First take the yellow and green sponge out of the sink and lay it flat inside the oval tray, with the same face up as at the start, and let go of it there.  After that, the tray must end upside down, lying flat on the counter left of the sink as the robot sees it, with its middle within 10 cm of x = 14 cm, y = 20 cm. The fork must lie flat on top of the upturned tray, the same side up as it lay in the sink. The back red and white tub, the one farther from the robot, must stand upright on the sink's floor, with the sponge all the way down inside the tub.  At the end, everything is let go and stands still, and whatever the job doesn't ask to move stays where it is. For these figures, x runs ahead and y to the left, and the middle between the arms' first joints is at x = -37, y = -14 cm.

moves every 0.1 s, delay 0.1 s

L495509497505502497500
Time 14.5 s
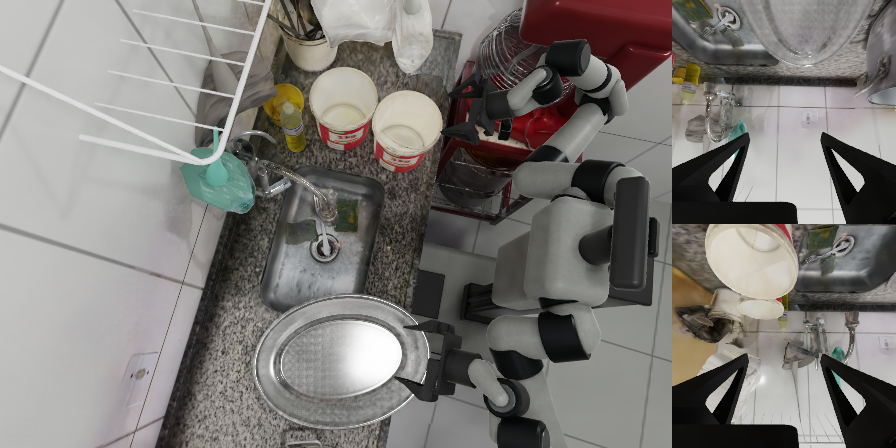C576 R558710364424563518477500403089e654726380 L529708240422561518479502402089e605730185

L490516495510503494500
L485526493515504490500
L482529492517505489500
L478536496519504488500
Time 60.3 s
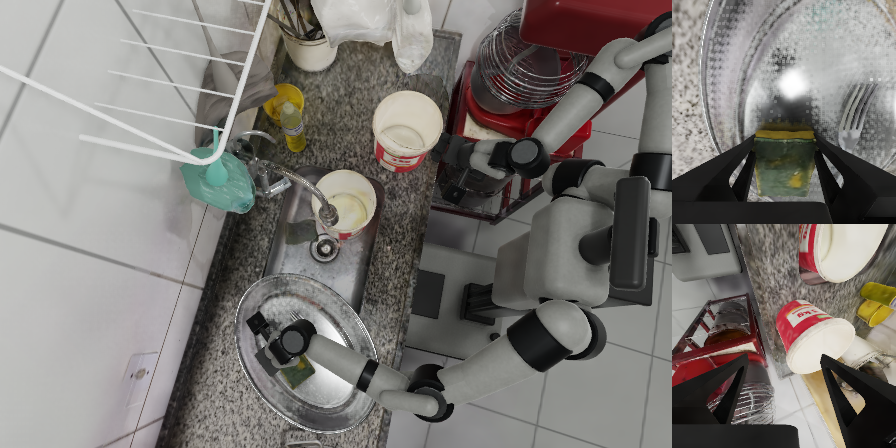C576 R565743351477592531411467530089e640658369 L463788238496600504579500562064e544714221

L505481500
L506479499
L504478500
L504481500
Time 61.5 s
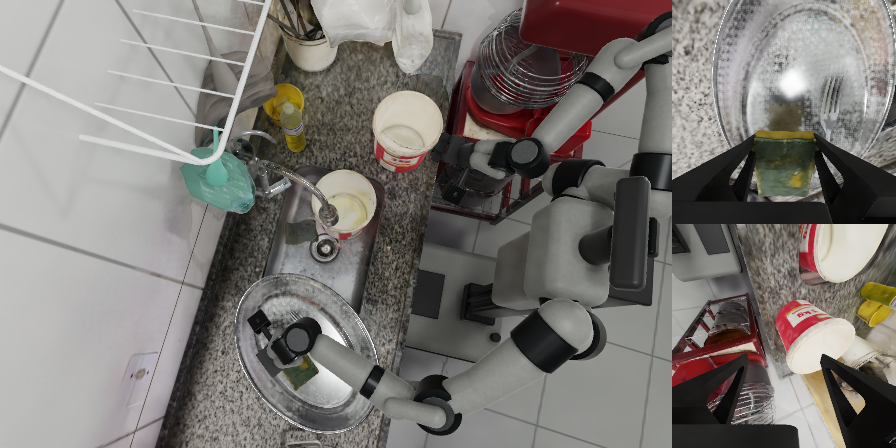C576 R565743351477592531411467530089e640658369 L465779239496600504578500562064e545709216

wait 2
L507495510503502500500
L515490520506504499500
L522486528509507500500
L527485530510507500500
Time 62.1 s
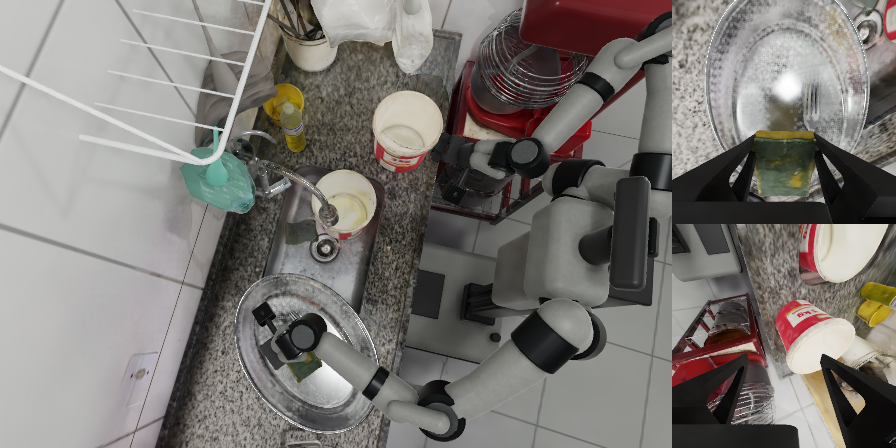C576 R565743351477592531411467530089e640658369 L471774248498599513582495557064e547709213

L530486532511508500500
L531486533511508499500
L532486535511508499500
L532487536511508500500
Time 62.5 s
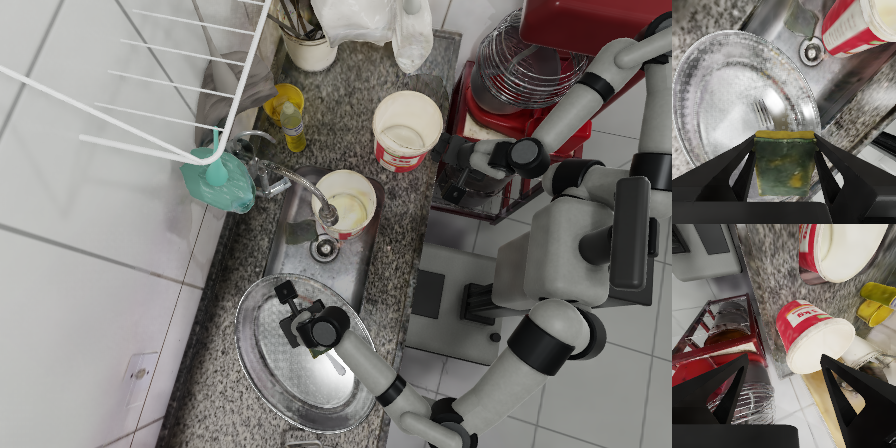C576 R565743351477592531411467530089e640658369 L482768261501596527588486546064e551710206

L532489537511508500500
L533491538511508500500
L532493539511508500500
L532493541511508500500e503518501
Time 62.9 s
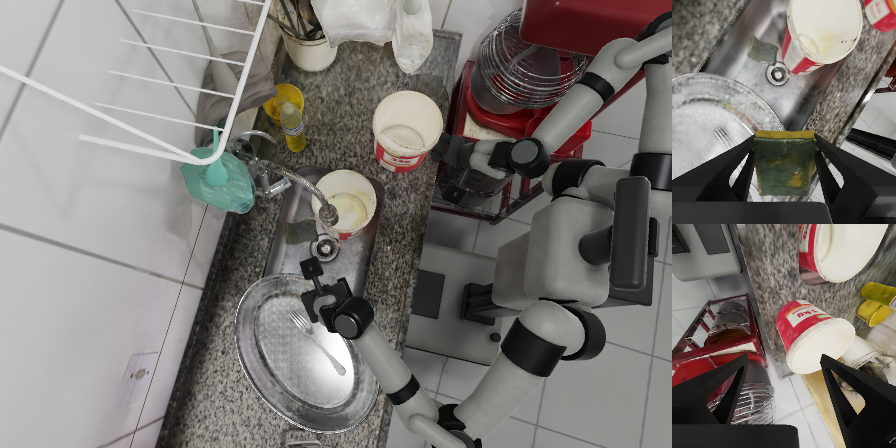C576 R565743351477592531411467530089e640658369 L496762277505591542593480532064e554715203

L531496542511507500500e501521504
L531495546512507501500
L529498546512505502500
L530501547512505501500
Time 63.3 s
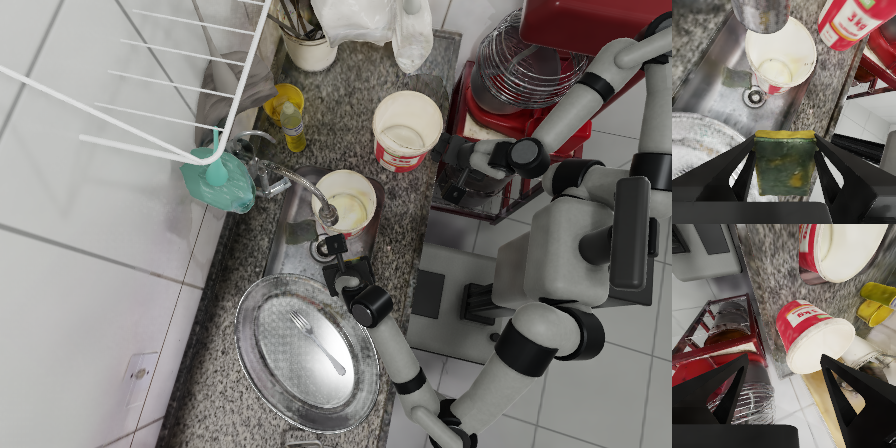C576 R565743351477592531411467530089e640658369 L508759293509583554595477519064e554723205

L529504549511504501500e501530519
L526505550510502502500e500527522
L521505552510500503500
L515504554510499504500
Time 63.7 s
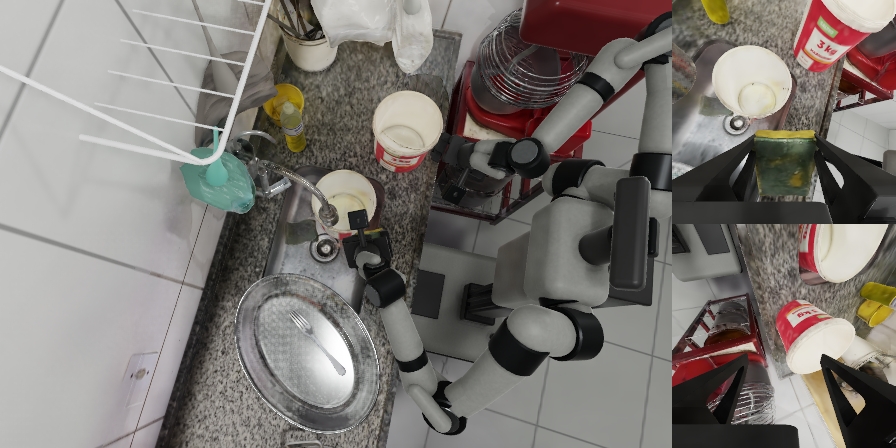C576 R565743351477592531411467530089e640658369 L519761311510576564597477512064e555735214

L506505555508496505500
L497506555506492506500
L482506550503488508500e498517545
L476506547502486508500e497511545
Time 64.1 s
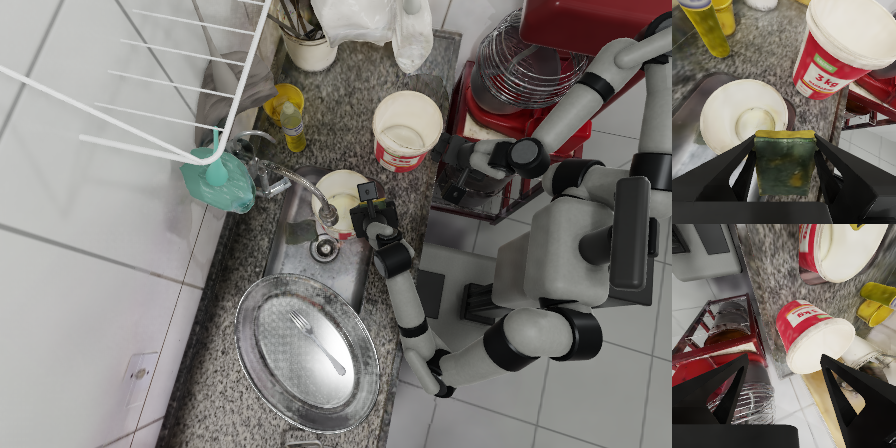C576 R565743351477592531411467530089e640658369 L520765335497571571597485519064e555747231

L467504537500485509500
L465502531499485509500
L471504521498488506500
L477505515499490504500
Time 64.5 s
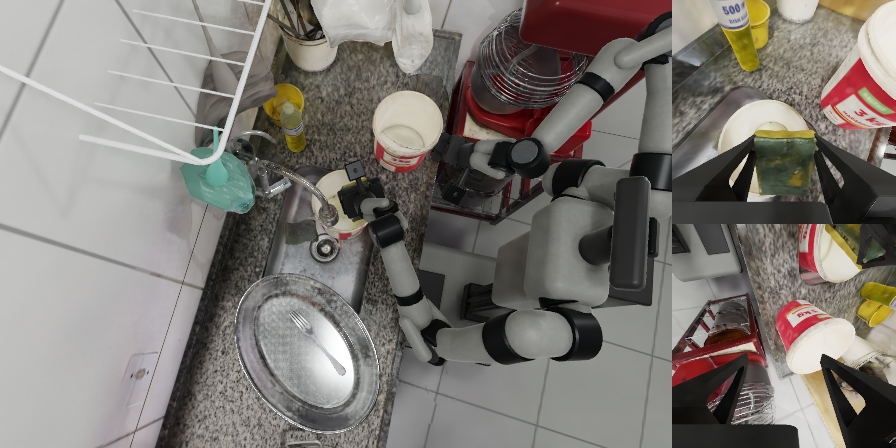C576 R565743351477592531411467530089e640658369 L509767345477571566593496536064e554750244

L486502507500494503500
L494501503
L498500501
L498500501
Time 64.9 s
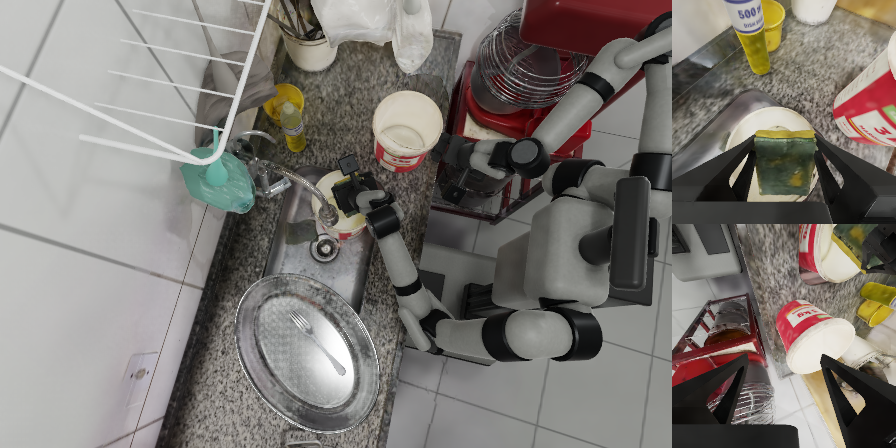C576 R565743351477592531411467530089e640658369 L505768347472571564591498542064e555750249

L498501501
L498501501
hold
hold
hold
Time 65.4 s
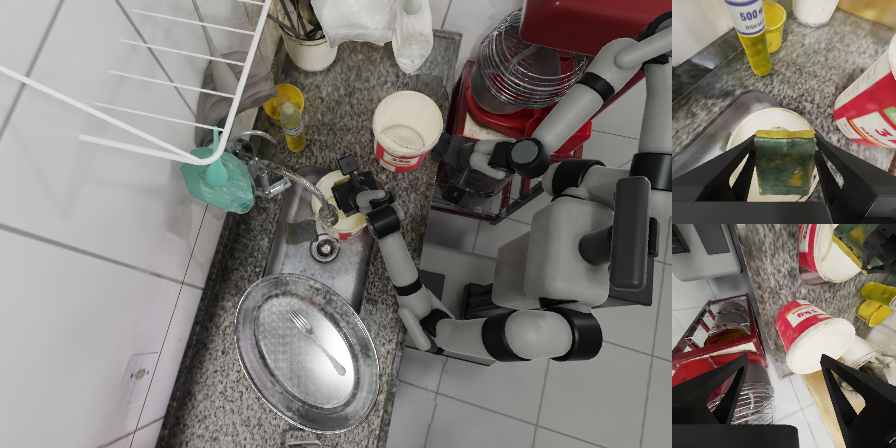C576 R565743351477592531411467530089e640658369 L504768347471571564590499543064e555750250

hold
L498510498498499499500
L496519497497498499500
L495530495495496498500
L495535495494495498500
L496539496494495497500
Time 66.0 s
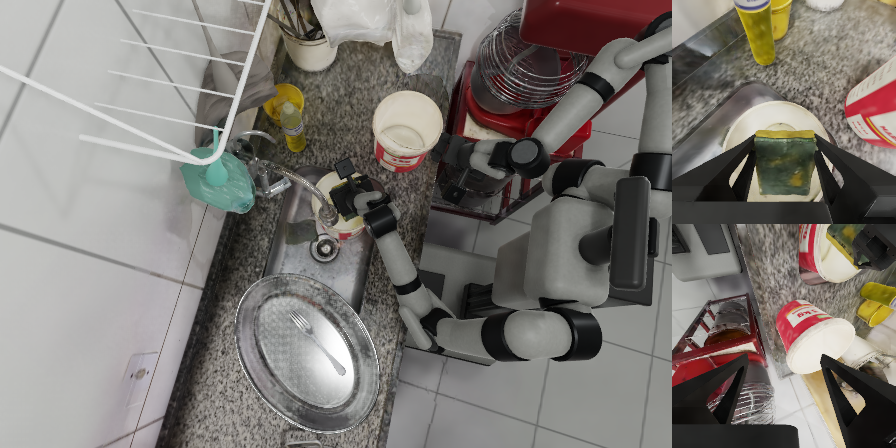C576 R565743351477592531411467530089e640658369 L502777346469574559589500546064e556751250

L497539497494496497500
L498540497494496497500
L498540498494496497500e508506513
L499540499495497496500
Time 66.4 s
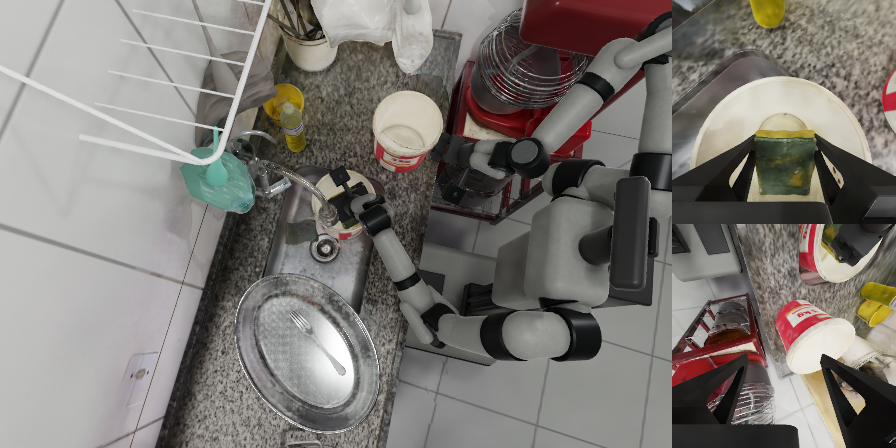C576 R565743351477592531411467530089e640658369 L501793344468581550585502552064e558753253

L502539501496498495500
L501535500497498496500
L501531500499499497500
L502525500
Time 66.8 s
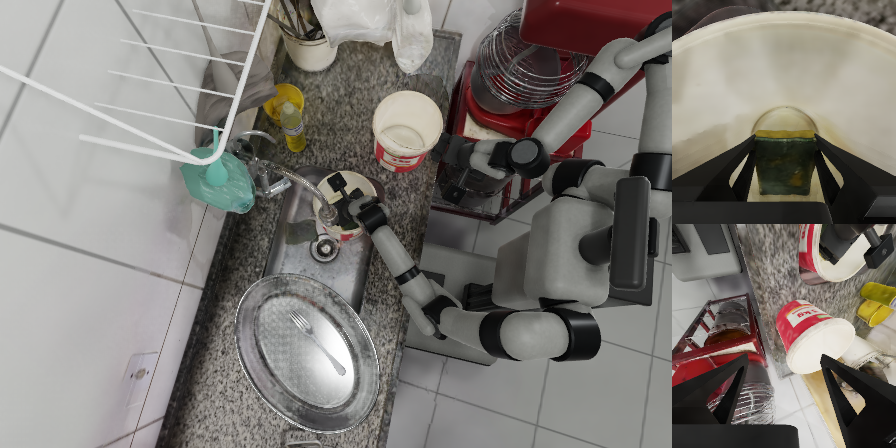C576 R565743351477592531411467530089e640658369 L500810344470585544583501555064e560755258

L502520499e507506504
L502513500e507506505
L502509501
L500504500
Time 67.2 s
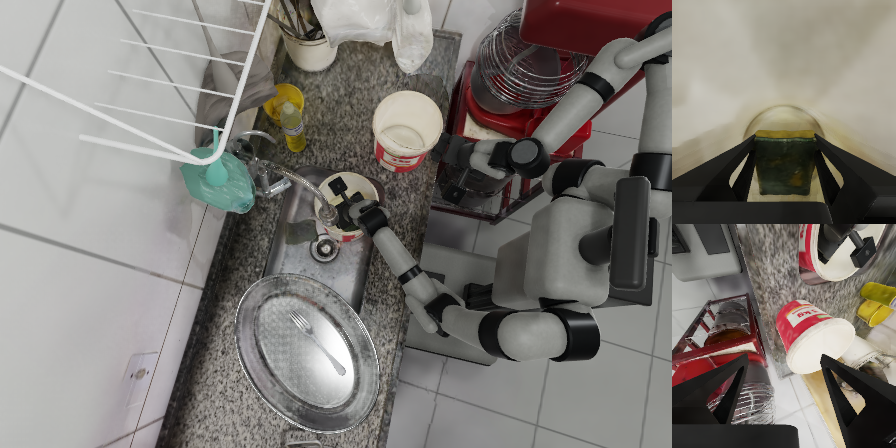C576 R565743351477592531411467530089e640658369 L501816344471585544584501554064e562756259

hold
L499500500500499499519
L499500500500499499519
L500500500500500499512
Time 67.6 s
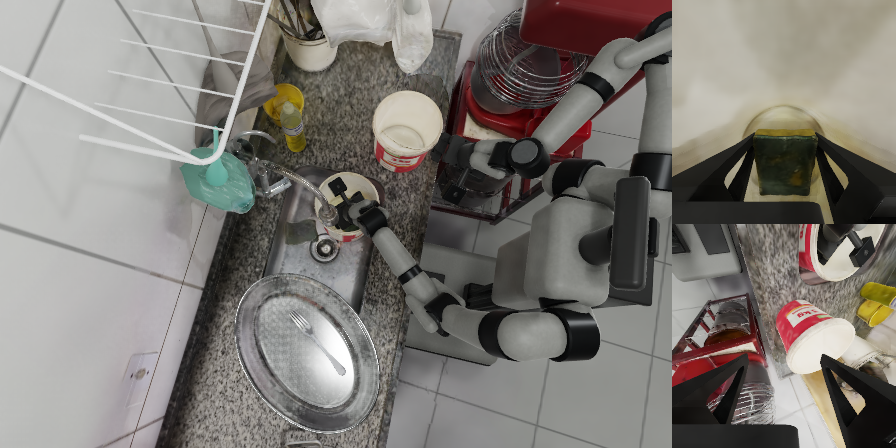C576 R565743351477592531411467530089e640658369 L501816344471585544584500555075e562756259

hold
hold
hold
hold
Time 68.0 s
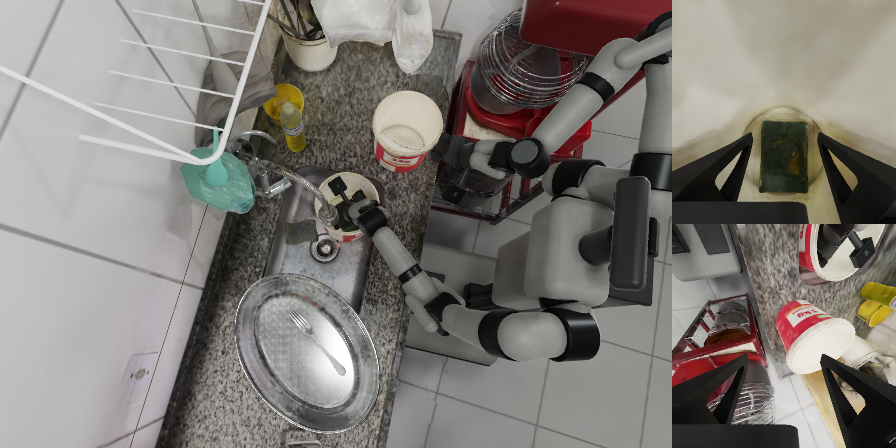C576 R565743351477592531411467530089e640658369 L501816344472585544584499555081e562756259

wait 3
L500491500
L499481501500500501500
L499466503502501503500
L498458502503501504500
L498453501504502504500
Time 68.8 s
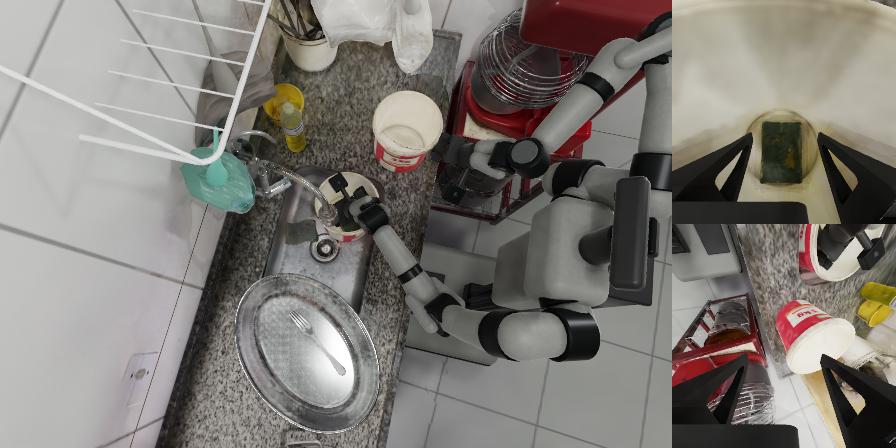C576 R565743351477592531411467530089e640658369 L502805345471583547584499554081e561756258

L500451501505503504500
L501449501506504505500
L502449502507505505500
L503452503507505504500
